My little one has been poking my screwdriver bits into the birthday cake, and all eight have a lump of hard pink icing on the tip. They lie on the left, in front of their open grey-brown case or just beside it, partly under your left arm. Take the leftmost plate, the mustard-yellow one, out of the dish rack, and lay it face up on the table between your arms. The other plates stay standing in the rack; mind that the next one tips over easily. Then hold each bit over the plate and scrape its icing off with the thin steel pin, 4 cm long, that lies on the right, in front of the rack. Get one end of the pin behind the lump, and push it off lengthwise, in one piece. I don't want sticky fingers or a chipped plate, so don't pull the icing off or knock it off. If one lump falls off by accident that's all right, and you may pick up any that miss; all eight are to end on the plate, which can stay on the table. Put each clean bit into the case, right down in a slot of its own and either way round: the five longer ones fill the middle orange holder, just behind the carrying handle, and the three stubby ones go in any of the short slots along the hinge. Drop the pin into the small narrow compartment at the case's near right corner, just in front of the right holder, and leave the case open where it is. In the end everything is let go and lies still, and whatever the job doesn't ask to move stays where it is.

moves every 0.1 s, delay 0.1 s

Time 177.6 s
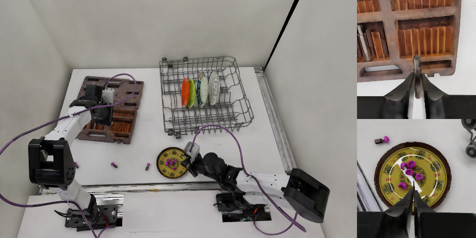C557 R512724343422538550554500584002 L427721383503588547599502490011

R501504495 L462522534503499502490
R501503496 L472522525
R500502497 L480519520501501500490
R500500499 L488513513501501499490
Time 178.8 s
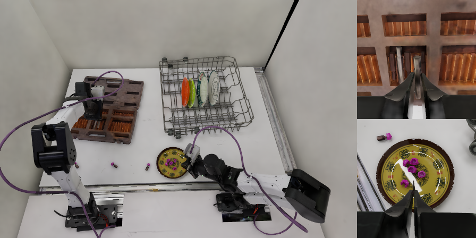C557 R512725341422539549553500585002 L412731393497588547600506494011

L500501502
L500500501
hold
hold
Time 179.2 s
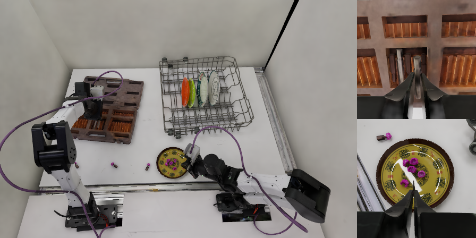C557 R512725341422539549553500585002 L412732394498588547600505494011

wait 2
L498505502
L497510504
L496513504501500500490
L497514502
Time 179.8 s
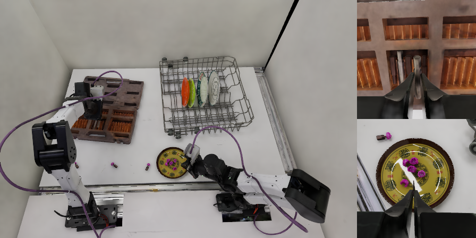C557 R512725341422539549553500585002 L411733394498588548600505494011

L499512501
L501512497
L502515493
L502517489497500500490
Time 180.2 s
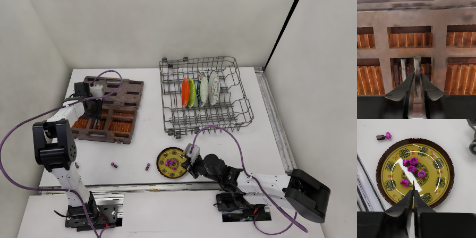C557 R512725341422539549553500585002 L410734398498586551600506494011

L502517488496500500490
L502516487496500500490
L502515487496500500490
L502515486496500500490
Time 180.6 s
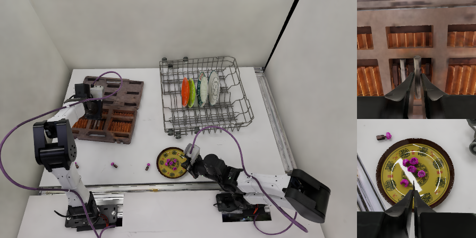C557 R512725341422539549553500585002 L410735397498586551600506494011

L502513487496500500490
L502511489496500500490
L502510490496500500490
L502510490496500500490
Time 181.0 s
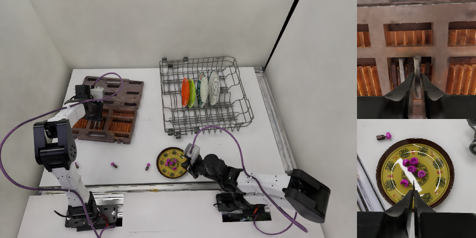C557 R512725341422539549553500585002 L410736396498586550600506494011

L502510490497500500490
L502509490497500500490
L502508491497500500490
L501502497
hold
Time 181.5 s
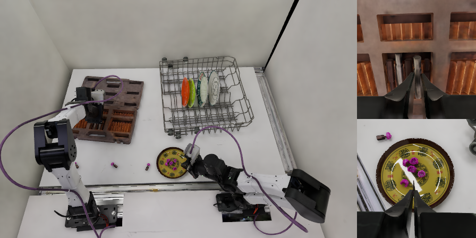C557 R512725341422539549553500585002 L411739393498588548600505494011

hold
L500499500500499500514
hold
hold
L499499500500499500492
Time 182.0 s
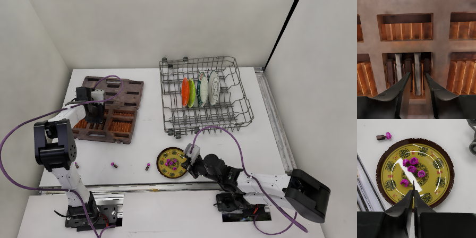C557 R512725341422539549553500585002 L411739393498588548600505494023

L499499500500499500491
L499499500500499500493
hold
hold
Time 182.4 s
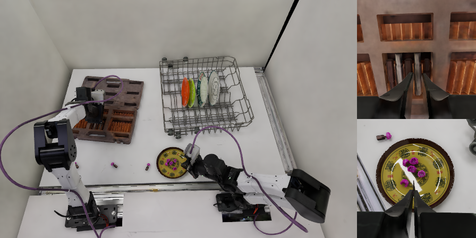C557 R512725341422539549553500585002 L411739393498588548600505494015

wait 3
L501491497498499500500
L502483495496498500500
L507469493497498500500
L510454495
L530455482504500501500
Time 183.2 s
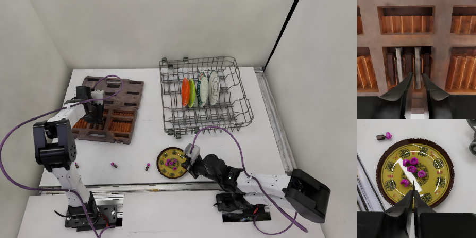C557 R512725341422539549553500585002 L411736391497590543600505496015

L548459470507502501500
L563474448504503501500
L567489434500503500500
L564497432498501500500
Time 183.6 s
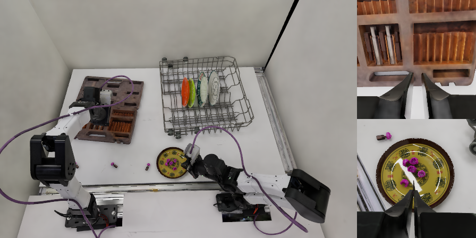C557 R512725341422539549553500585002 L426726380498588547599507491015

L561499432498500500500
L561498435500499501500
L561497436501499500500
L559505445502499499500
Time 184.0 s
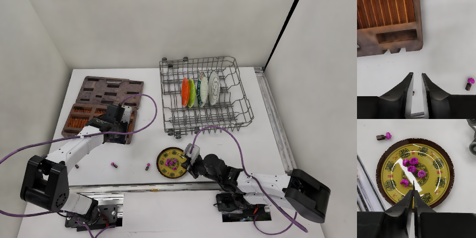C557 R512725341422539549553500585002 L451725356503588547598506481015

L555512453503498498500
L541524465502497499513
L532530475503497499513
L521530486502496499516
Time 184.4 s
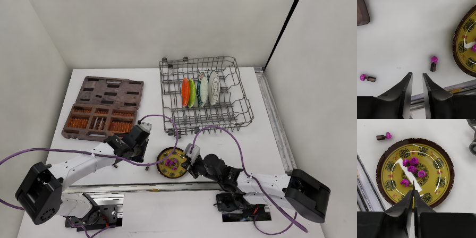C557 R512725341422539549553500585002 L468730340507588546597506475027

L514530491502496500507
L508521495501497500507
L505514495501500501500
L503506499
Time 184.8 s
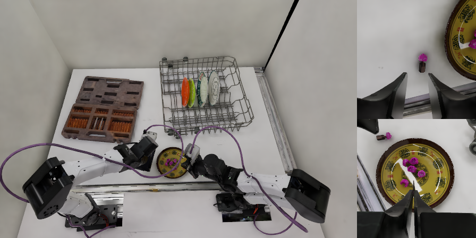C557 R512725341422539549553500585002 L470737337505589545597506477035

L501504501
L499504501
L498504501
L498504501
L498504501
L498504500
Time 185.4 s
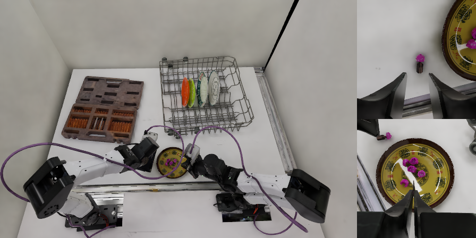C557 R512725341422539549553500585002 L471737337506589546597506477035

L499503500
hold
hold
hold
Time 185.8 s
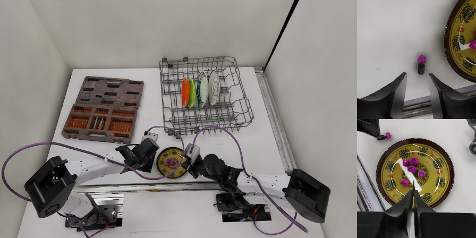C557 R512725341422539549553500585002 L470738337505588546597507477035

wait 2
L505505498500504499500
L508509497500508499500
L510511497500511498500
L508508498500510499500
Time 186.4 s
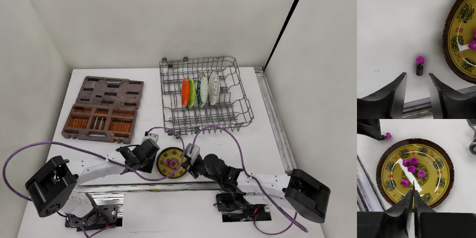C557 R512725341422539549553500585002 L471740337506588547597507475035

L506506499500507498500
L504506500500504499500
L502507499
L501508499
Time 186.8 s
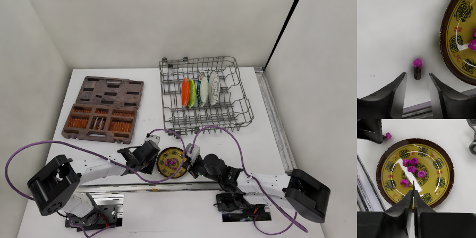C557 R512725341422539549553500585002 L472742337508588547596507472035

L501508499
L502506499
L502505499
L502503499
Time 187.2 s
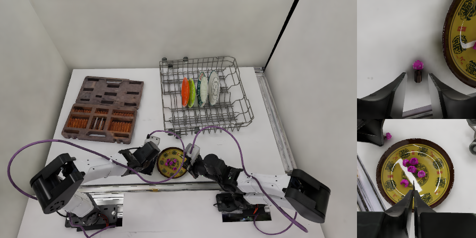C557 R512725341422539549553500585002 L471744337507588547596507472035

L501502498
L501501498
L501501498
L501501498
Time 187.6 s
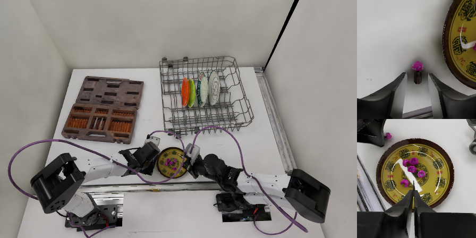C557 R512725341422539549553500585002 L472745337508588547596507472035

L501501498
L501501498
L500501498
hold
hold
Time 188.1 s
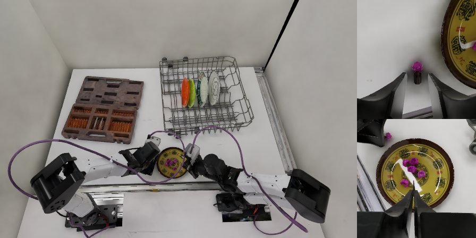C557 R512725341422539549553500585002 L472745337509588547595507470035

L499501498
L499501498
L499500498
L499501498
L499501498
L499501498
L499501498
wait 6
L498500497499499501492
L498499495499498501492
